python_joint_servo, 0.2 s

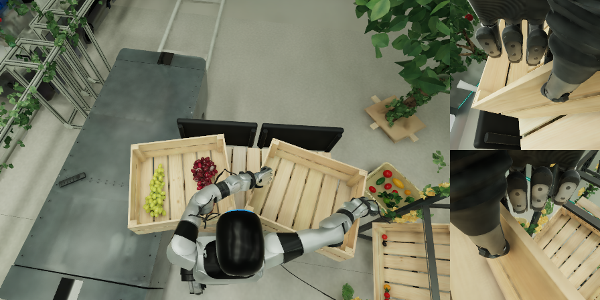R joints -71 -92 121 52 41 12 10, 178 -541 399, -3 3 -100, -46 89 4, 21, tips 9 -73 138, 10 -109 139, 14 -82 88, 27 -83 81, 44 -87 80. L joints -77 -6 -70 51 83 -17 3, 346 -147 391, 54 9 -83, 0 -99 -10, 12, tips 10 85 133, 7 112 136, 12 85 87, 24 86 79, 40 92 76. Camera -87 26 1422, 48 -2 -88, -2 -100 1
right.servo_j([-1.235, -1.600, 2.117, 0.901, 0.711, 0.209, 0.174])
right.gripper.move(0.021)
right.move_thumb(0.009, -0.073, 0.138)
right.move_index(0.010, -0.109, 0.139)
right.move_middle(0.014, -0.082, 0.088)
right.move_ring(0.027, -0.083, 0.081)
right.move_little(0.044, -0.087, 0.080)
left.servo_j([-1.337, -0.098, -1.222, 0.885, 1.444, -0.290, 0.056])
left.gripper.move(0.012)
left.move_thumb(0.010, 0.085, 0.133)
left.move_index(0.007, 0.112, 0.136)
left.move_middle(0.012, 0.085, 0.087)
left.move_ring(0.024, 0.086, 0.079)
left.move_little(0.040, 0.092, 0.076)

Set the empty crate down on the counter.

right.servo_j([-1.195, -1.588, 2.106, 0.925, 0.747, 0.168, 0.145])
right.gripper.move(0.000)
right.move_index(0.010, -0.110, 0.139)
left.servo_j([-1.350, -0.127, -1.223, 0.923, 1.465, -0.240, 0.045])
left.gripper.move(0.000)
